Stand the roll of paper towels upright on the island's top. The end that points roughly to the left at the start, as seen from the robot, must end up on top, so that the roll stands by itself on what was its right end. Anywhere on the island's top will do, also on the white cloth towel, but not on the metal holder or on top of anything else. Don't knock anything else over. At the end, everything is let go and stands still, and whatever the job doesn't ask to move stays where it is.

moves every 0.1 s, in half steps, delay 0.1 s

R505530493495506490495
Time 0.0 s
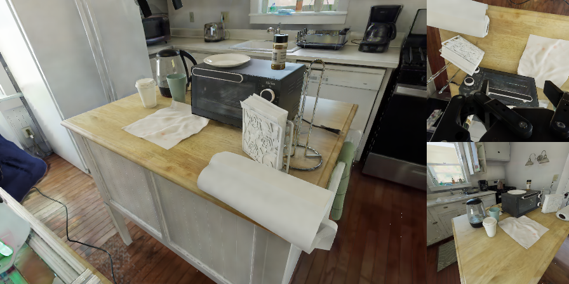C532 R473507395523597512414515549088e371438304

R507558487492510480495
R507558486492512480500
R509570482490514475495
R512574477489516471495
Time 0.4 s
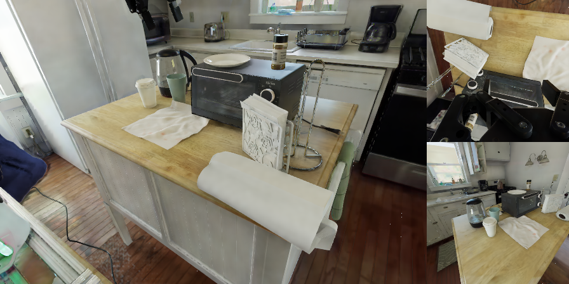C532 R473514394529595507417521551082e370438305

R513574475489516471500
R513582475488516468494
R516586474489518466494
R517580476490516469500
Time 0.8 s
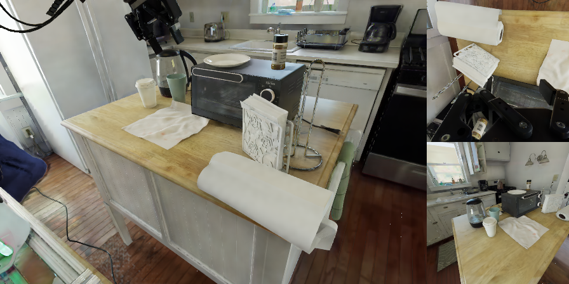C532 R475526391542591498425536555074e368438308

R517584476490518469494
R519584475488518468494
R519580477490516469500
R520584479490516469500
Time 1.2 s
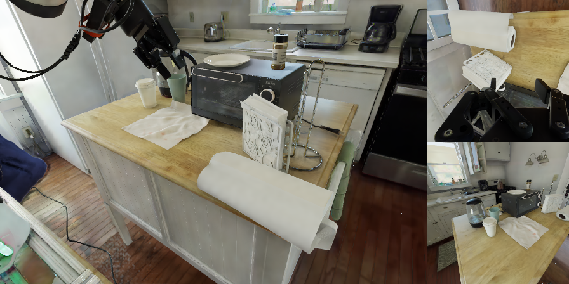C532 R477538387555582488437551558065e368437314

R520586479490516469500
R521580482491516471500
R521584482491516471500
R524584479489518471500
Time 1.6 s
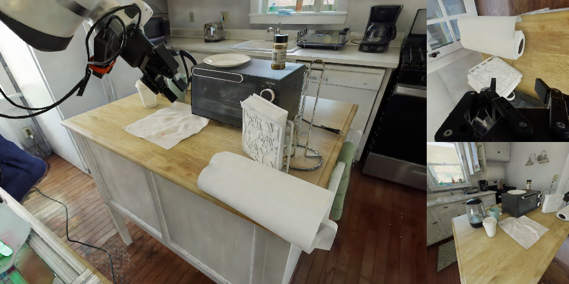C532 R478549383565573479448562559066e372437322

R524576479489518471500
R527578482487518470500
R532576486488518468500
R535574491489516471500
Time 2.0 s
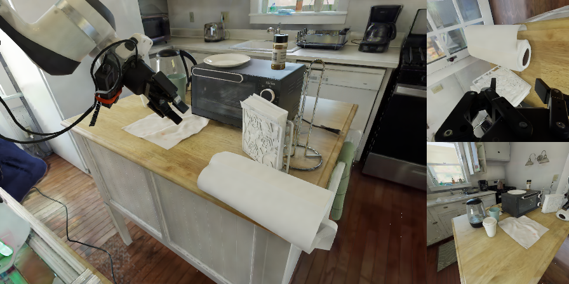C532 R480563378573561468464573558066e385438332

R530556500493512478500
R527550503494510481500
R524538504496508482500
R521532505494506481500
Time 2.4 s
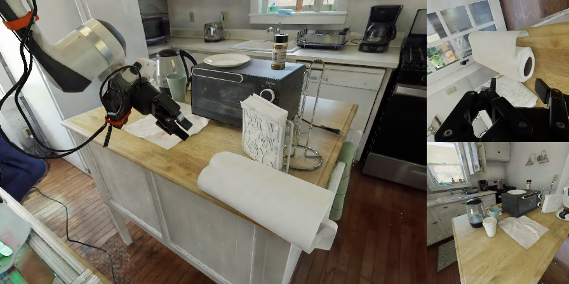C532 R482573375576552460475579556066e399441340

R519528507495506483500
R517522506495504483500
R517518506496504486500
R515516505496502486500
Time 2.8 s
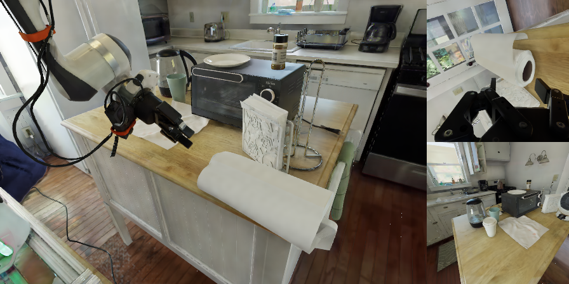C532 R483578374577547457482581555066e406445345

R515514505496502488500
R516512503496502488500
R515510505498502489500
R515504505499502491500
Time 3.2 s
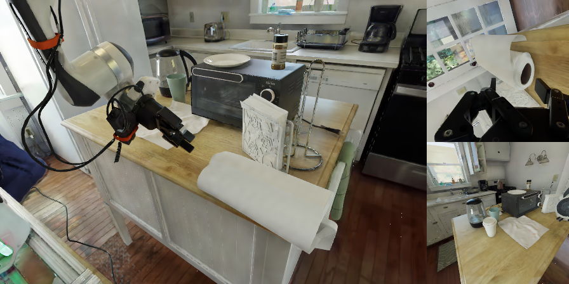C532 R484580373578543455485583554066e410448348

R513500505499500491500
R513494505498500493500
R513492505498500493500
R513492507500500494500
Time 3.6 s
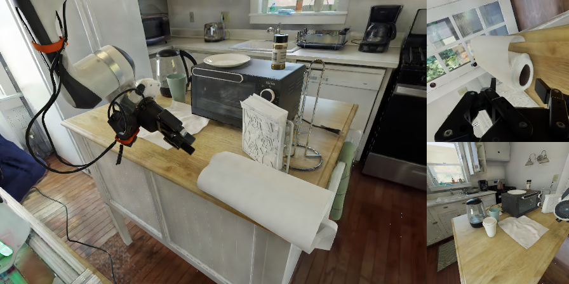C532 R484582373578542454486583554066e412449349

R513492507500500494500
R509494505
R506498502
hold
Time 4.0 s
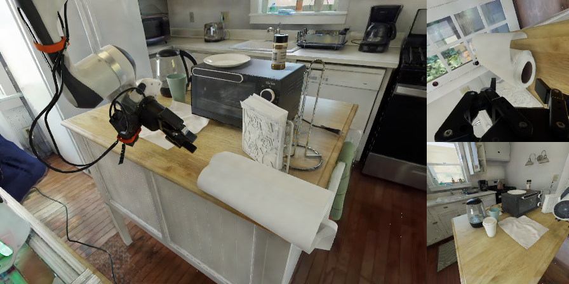C532 R485581374579541454488583554066e412449349

hold
hold
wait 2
R522514491
R546530482
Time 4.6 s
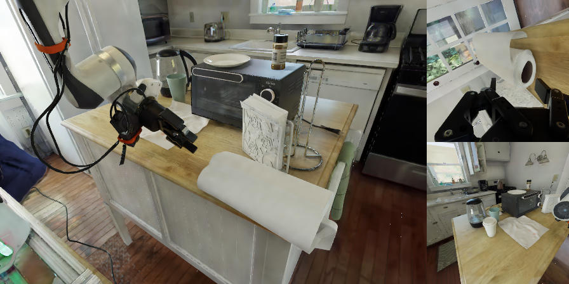C532 R486581374579540454489584554066e412449350

R558536474500498500500
R560540468
R556538467
R552532467502500505500
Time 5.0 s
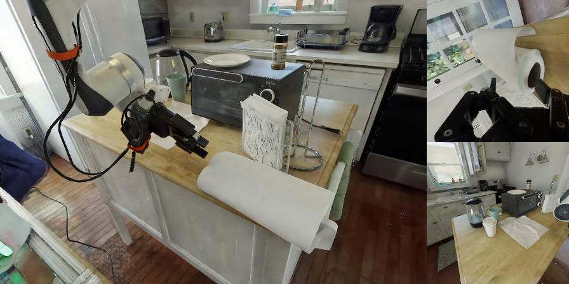C532 R493583371581537454490585552066e416452351

R544528471504500508500
R539524473506500508500
R528520480506500508500
R522518486506500508500
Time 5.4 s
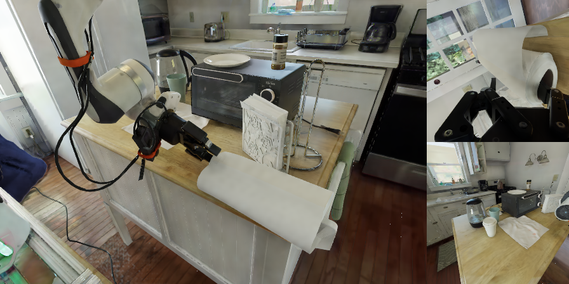C532 R501586365581537454491585552066e421454350

R511514493504500508460
R505514498504500506460
R502512501504500506460
R500510500504500506460
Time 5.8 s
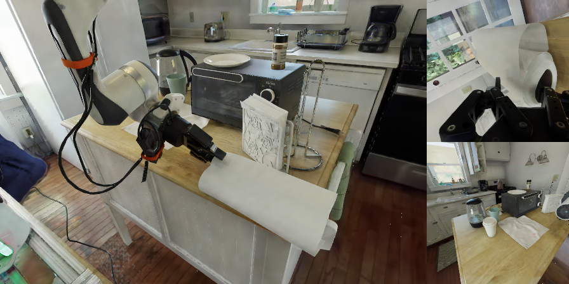C532 R503587364581537454491585552048e422455349

R500510500504500506460
R500508500504500506466
R501508498504500506471
R498508499504500506471
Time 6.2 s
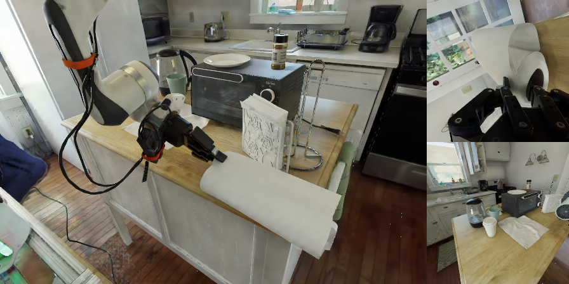C532 R503587364581537454491585552028e422455349

R496510499504500506471
R494510500504500508490
R493510502502500507490
R491512501502500507490
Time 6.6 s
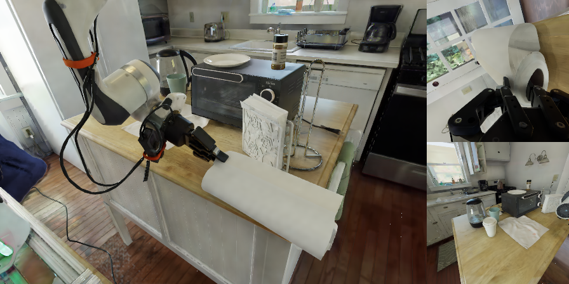C532 R504586364580538454491584553028e422454349

R491512501
R490472480
R492430457
R492392433501500509490
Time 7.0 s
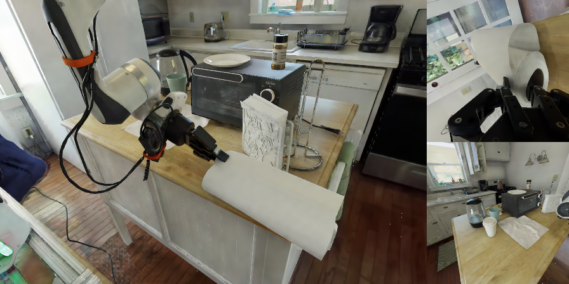C532 R505586364580539455489584554028e420453347

R492358414503500510490
R488378426
R484364437504500512474
R479358450507500522477
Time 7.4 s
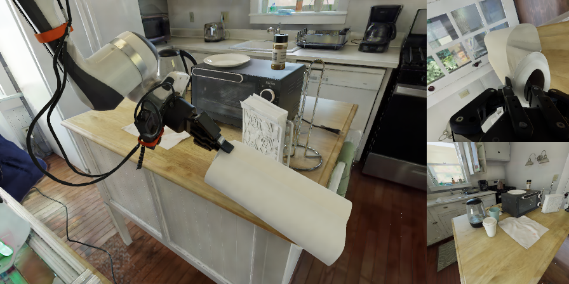C532 R507572355578546457484580557022e408444337

R485342471514502532479
R489326483518502538479
R492344497521500541480
R499374510521498541490
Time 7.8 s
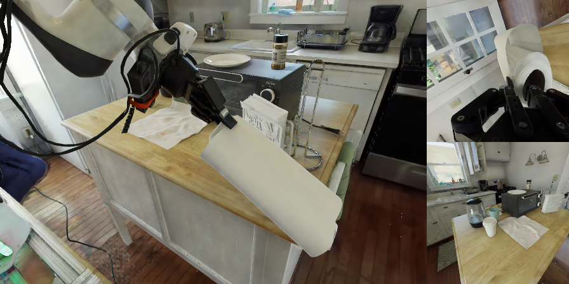C532 R507555352569560460473572563019e391438328

R505410517521498543490
R510434520519498547490
R512456526520498552490
R513468528519498553490
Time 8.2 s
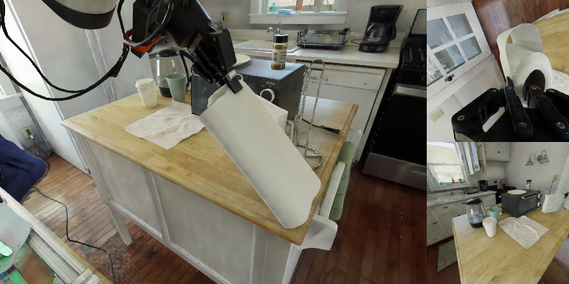C532 R509538354556578472459555573018e380436321

R508488526515500554490
R503504529512498551490
R498516529509498548490
R493520532511498548490
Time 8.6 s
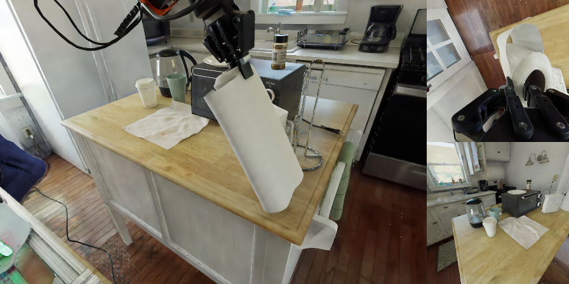C532 R514531356538591485449534579018e386437321

R489520532514498551490
R486516533513496547490
R483512536516496552490
R478512539519494555490
